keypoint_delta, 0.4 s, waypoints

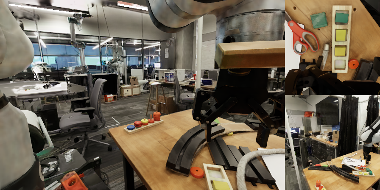R 169 150 243, 0 100 -1, -97 1 25, 82. Camera 305, -1 21 98, 100 3 0

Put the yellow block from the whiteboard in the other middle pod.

done
